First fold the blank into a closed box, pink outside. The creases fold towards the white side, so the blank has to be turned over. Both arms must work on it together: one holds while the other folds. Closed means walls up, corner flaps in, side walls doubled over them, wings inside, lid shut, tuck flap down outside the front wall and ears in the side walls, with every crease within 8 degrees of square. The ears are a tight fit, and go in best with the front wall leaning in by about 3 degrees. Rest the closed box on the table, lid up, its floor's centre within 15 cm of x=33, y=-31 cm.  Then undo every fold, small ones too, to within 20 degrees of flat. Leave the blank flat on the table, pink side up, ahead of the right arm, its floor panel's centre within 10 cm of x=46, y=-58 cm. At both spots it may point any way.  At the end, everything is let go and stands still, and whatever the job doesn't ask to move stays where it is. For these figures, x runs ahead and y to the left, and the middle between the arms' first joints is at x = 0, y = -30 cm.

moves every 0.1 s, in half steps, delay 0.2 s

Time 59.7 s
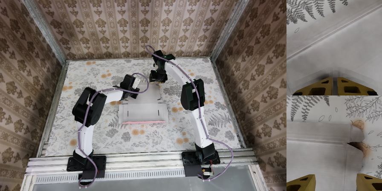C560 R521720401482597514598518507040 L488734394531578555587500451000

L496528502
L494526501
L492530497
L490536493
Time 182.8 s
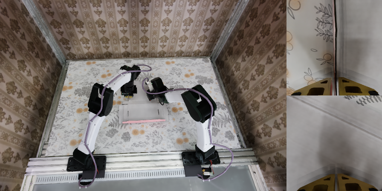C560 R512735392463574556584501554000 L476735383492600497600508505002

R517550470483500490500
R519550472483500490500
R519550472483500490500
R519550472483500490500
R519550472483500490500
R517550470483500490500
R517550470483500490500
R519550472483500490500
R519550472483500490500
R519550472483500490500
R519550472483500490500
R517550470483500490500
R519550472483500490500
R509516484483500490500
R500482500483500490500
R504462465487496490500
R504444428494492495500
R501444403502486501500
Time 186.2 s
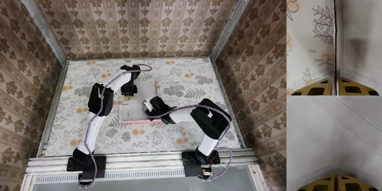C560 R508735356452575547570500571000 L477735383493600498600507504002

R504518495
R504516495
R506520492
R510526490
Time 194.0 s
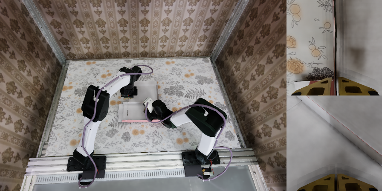C560 R505735358445564554570500572000 L477726377492600505600507501002

R528544476482500484500 L500512500
R528542476482500484500 L500508500
R528542476482500484500 L500508500
R527542475484500485500 L498506499
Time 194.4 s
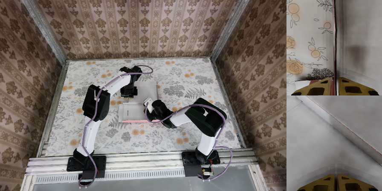C560 R505735358445564554570500572000 L477727377492600503600508502002

R527542475484500485500 L498504499
R525540477484500485500
R525540477484500485500
R525540477484500485500
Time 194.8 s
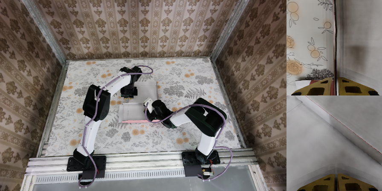C560 R506735358445564554570500572000 L477728376492600503600508503002

R525538477484500485500 L500502500494498501500
R525540477484500485500 L499504502490498500500
R524538475484500485500 L499504504486498499500
R524538475484500485500 L499502504484500498500
R525538477485500486500 L499502504484500498500
R525538477485500486500 L499502504484500498500
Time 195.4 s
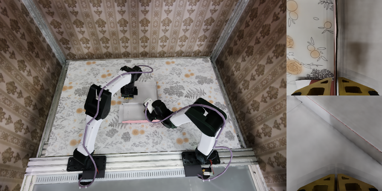C560 R506736358445564553570500572000 L477728377491600497600509503002

R525538477484500485500 L500502503488500499500
R525538477484500485500 L499500502494500498500
R524538478485500486500
R525538477485500486500
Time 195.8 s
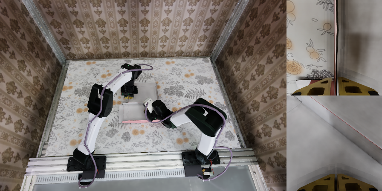C560 R506736358445564553570500572000 L477729377491599491600509503002

R524538475485500486500
R525538477484500485500
R525538477484500485500
R525538477484500485500
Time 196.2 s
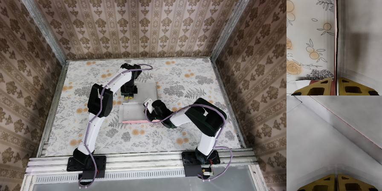C560 R506736358445564553570500572000 L477729377492599491600508503002

R525538477485500486500
R525538477484500485500
R525538477484500485500
R524538475485500486500
R524538475485500486500 L502500501500502500518
R525538477484500485500 L502500501500502500518
R527538478484500485500 L500500500500502500513
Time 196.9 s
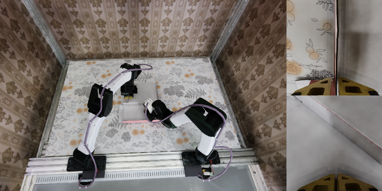C560 R506736358445564553570500572000 L477729378493599491600507504006

R525538477485500486500 L492508487494506505500
R524538475484500485500 L492510481492506507500
R524538475484500485500 L492510481492506507500
R525538477484500485500 L492510481494504505500
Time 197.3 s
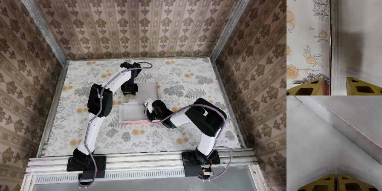C560 R506736358445564553570500572000 L479728380496600494600505506018

R525538477485500486500 L493510482492504504500
R525538477485500486500 L492508484492504504500
R525538477484500485500 L494502491496504502500
R525538477485500486500 L496482492
R525538477485500486500 L498464493
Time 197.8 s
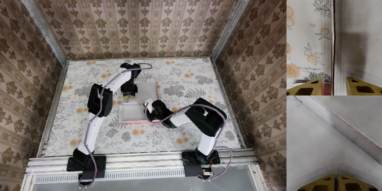C560 R506736358445564553570500572000 L478728378494599491600506504018

R525538477485500486500 L496448495
R525538477484500485500 L499432502
R525538477484500485500 L499446504
R525538477485500486500 L499462502
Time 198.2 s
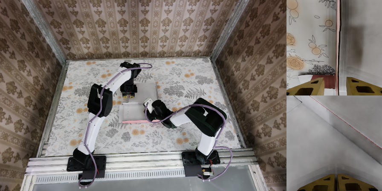C560 R506736358445564553570500572000 L477724377493599490600507504018

R525538477485500486500 L493472470504500498500
R525538477484500485500 L489472444506500495500
R524538475484500485500 L490468450510498493500
R525538477485500486500 L503444470524498485500
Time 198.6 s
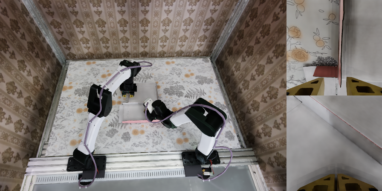C560 R506736358445564553570500572000 L474725371490598483599511503018

R525538477485500486500 L516438485532498481500
R525538477484500485500 L514446475529498482500
R525538477484500485500 L517456490525496484500
R525538477485500486500 L517460498524494485500
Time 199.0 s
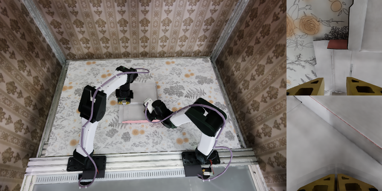C560 R506736358445564553570500572000 L471722361491599486600509501018

R525538477484500485500 L517464500524494485500
R524538475484500485500 L513464492521494486500
R524538475485500486500 L516460495521494486500
R525538477485500486500 L519458502521494486500
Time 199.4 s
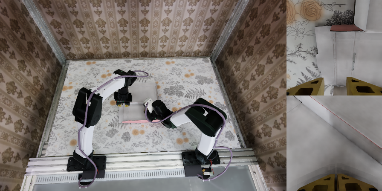C560 R506736358445564553570500572000 L470721357492599488600508502018

R525538477484500485500 L518462503520494487500
R525538477484500485500 L516464499518496486500
R525538477484500485500 L514466498518496486500
R525538477484500485500 L516464502518496486500
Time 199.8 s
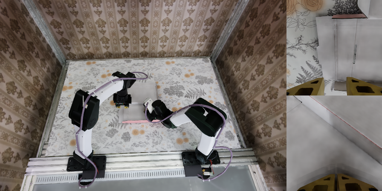C560 R506736358445564553570500572000 L469720355494599490600507502018

R525538477485500486500 L518464509517494488508
R525538477485500486500 L520466513517494488508
R525538477485500486500 L519468514516494489500
R525538477484500485500 L519468514516496489500
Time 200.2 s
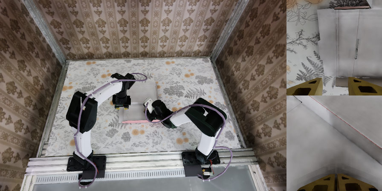C560 R506736358445564553570500572000 L469719353494599491600506502024

R525538477484500485500 L519468514516496489500
R524538475485500486500 L519468514516496489500
R524538475485500486500 L515472514513496490505
R525538477484500485500 L510480510510496493505
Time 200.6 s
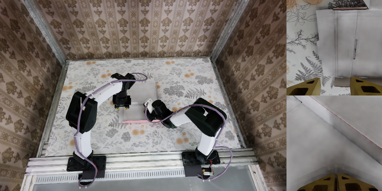C560 R506736358445564553570500572000 L470718354496600494600504503026

R527538478484500485500 L505492506505498496500
R525538477484500485500 L502500504
R524538475485500486500
R524538475485500486500
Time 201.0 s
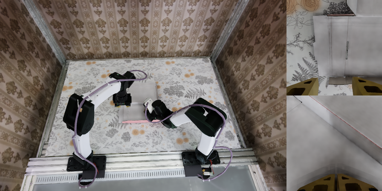C560 R506736358445564553570500572000 L471715355499600498600501505030

R525538477484500485500
R527538478485500486500
R525538477485500486500
R525538477485500486500
R524538475484500485500
R525538477484500485500
R525538477485500486500
R525538477484500485500
R525538477485500486500 L503506480499500484500
R525538477485500486500 L506508462500502467500
R525538477484500485500 L510506447502502454500
R525538477485500486500 L521492456507502445500
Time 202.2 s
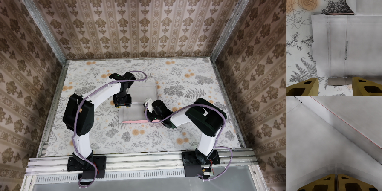C560 R506736358445564553570500572000 L471718351503600496600497505030

R525538477485500486500 L527488468510502440500
R524538475484500485500 L532492471511504438500
R524538475484500485500 L531494469510506437509
R525538477485500486500 L534492468511506436509
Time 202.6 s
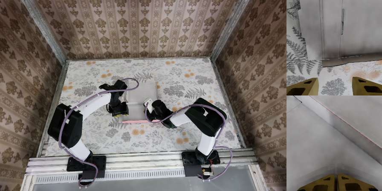C560 R506736358445564553570500572000 L471719340527596495596474506030

R525538477485500486500 L536488469514506435509
R525538477485500486500 L536486469514506435505
R525538477484500485500 L531480489513506450507
R525538477484500485500 L528476509514504465505
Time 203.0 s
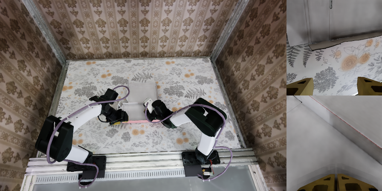C560 R506736358445564553570500572000 L473721330551586496586449507043

R525538477485500486500 L523474522514504478500
R525538477485500486500 L516480519512504484500
R525538477484500485500 L510484513508504489500
R525538477485500486500 L507488510507502490500
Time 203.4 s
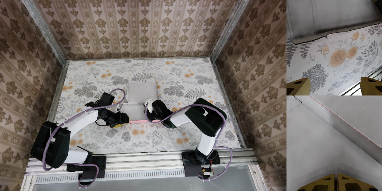C560 R506736358445564553570500572000 L475720329560580498580440505047

R524538475485500486500 L506510509506502495505
R525538477484500485500 L505532506505502496505
R525538477485500486500 L505550504
R525538477484500485500 L505560504
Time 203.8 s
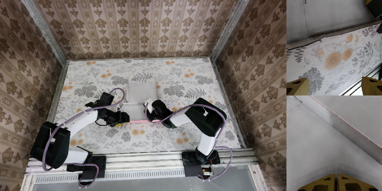C560 R506736358445564553570500572000 L476720330564577500577436502052

R525538477485500486500 L505546506
R525538477485500486500 L504526508
R525538477485500486500 L507512518
R525538477484500485500 L506510522
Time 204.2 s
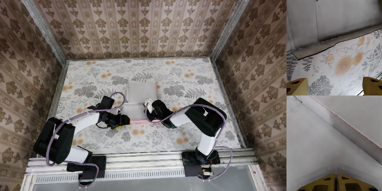C560 R506736358445564553570500572000 L476727330564577500577436502052

R525538477484500485500 L502512527
R524538475485500486500 L502508534
R524538475485500486500 L507500540
R525538477484500485500 L514498538
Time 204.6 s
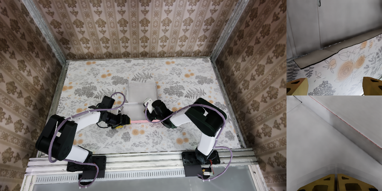C560 R506736358445564553570500572000 L476728332564577499577436503052

R527538478484500485500 L516498535
R525538477485500486500 L515500534
R524538475484500485500 L517500530
R524538475485500486500 L519502527
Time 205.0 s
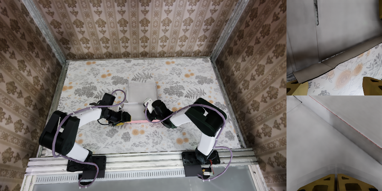C560 R506736358445564553570500572000 L478728336564577500577436502052

R525538477485500486500 L516502522
R525538477484500485500 L518500526
R525538477484500485500 L520500530
R525538477485500486500 L520498530
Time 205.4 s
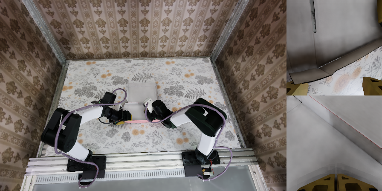C560 R506736358445564553570500572000 L478729337564577499577436503052

R525538477485500486500 L523498532
R525538477484500485500 L526496535
R525538477484500485500 L526496535
R525538477484500485500 L522496534507498500500
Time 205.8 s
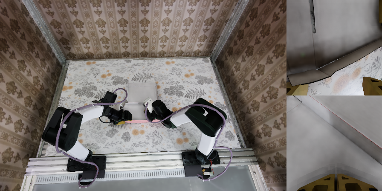C560 R506735358445564553570500572000 L479729337564577497577437504052

R525538477484500485500 L519496534508498499500
R525538477484500485500 L516496535508498499500
R524540475484500485500 L516496535508498499500
R524538475484500485500 L516496535508498499500
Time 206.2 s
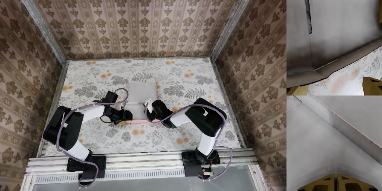C560 R506735358445564553570500572000 L480729337563577496577437504052

R525540477484500485500 L515494534510498500500
R525540477484500485500 L515494534510498500500
R525540477484500485500 L515494534511500498500
R525540477484500485500 L515494534511500498500
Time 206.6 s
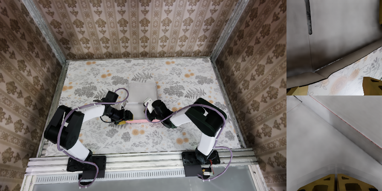C560 R506735358445564553570500572000 L480729337563577496577437506052

R525540477484500485500 L513494532513500500500
R525540477484500485500 L513494532513500500500
R524540475484500485500 L502488534513500500500
R524540475484500485500 L492484537511500498500
R525540477484500485500 L481456558513500500500
R525540477484500485500 L475428576513500500500
R525540477484500485500 L476438595510502500500
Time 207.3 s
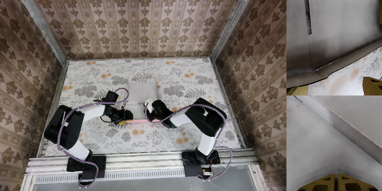C560 R506735358445564554570500572000 L480728339564577496577437505052

R524538475484500485500 L480468586
R525538477484500485500 L484510541485506506500
R525538477484500485500 L484528528480506507500
R525538477484500485500 L485518536481504506500
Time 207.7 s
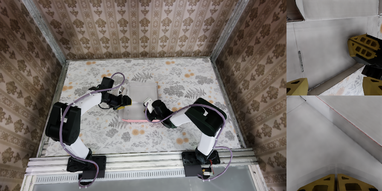C560 R506736358445564553570500572000 L478717359565575507576434498052

R525538477484500485500 L487510540486504502500
R525538477484500485500 L487508550489502502500
R525538477484500485500 L488510549486504502500
R524538475484500485500 L490514540485504504500
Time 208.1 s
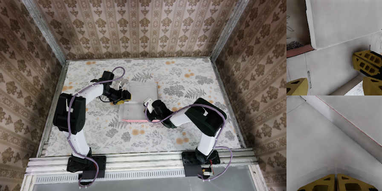C560 R506736358445564554570500572000 L477718368565576506576435499052

R524538475484500485500 L489516514483504502500
R525538477484500485500 L491516486483502502500
R525538477484500485500 L492518474482502501500
R525538477484500485500 L492518477483502502500
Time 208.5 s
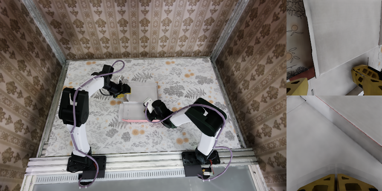C560 R506736358445564553570500572000 L476717377565576506576435498052

R524538475484500485500 L496534479486502502500
R525538477484500485500 L496552479486502502500
R525538477484500485500 L496568482486500502500
R525538477484500485500 L497578480486500502500
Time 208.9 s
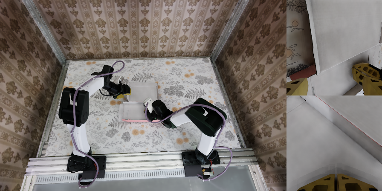C560 R506736358445564553570500572000 L476719376564576504576436499052

R525538477484500485500 L499562484489500502500
R525538477484500485500 L498540489494500501500
R525538477484500485500 L500524483
R524538475484500485500 L501520473
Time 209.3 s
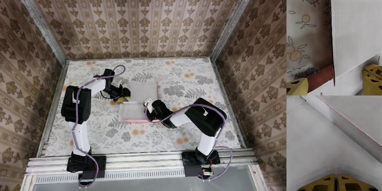C560 R506736358445564553570500572000 L476726375564577501577436501052

R524538475484500485500 L501518463494500501500
R525538477484500485500 L501508463
R525538477484500485500 L504496468
R525538477484500485500 L509486472
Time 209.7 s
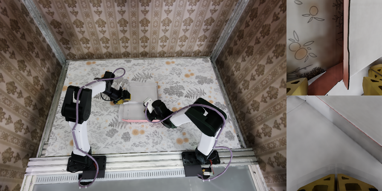C560 R506736358445564553570500572000 L475731371563577499577437503052

R525538477484500485500 L515482471
R525538477484500485500 L517484470
R525538477484500485500 L519486472
R524538475484500485500 L518488476
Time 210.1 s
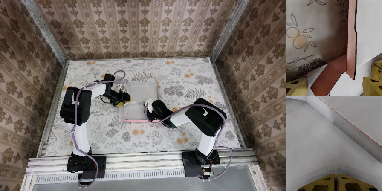C560 R506736358445564553570500572000 L476730368564577499577436502052

R524538475484500485500 L513488482
R525538477484500485500 L514488485
R525538477484500485500 L512488484
R525538477484500485500 L512490484
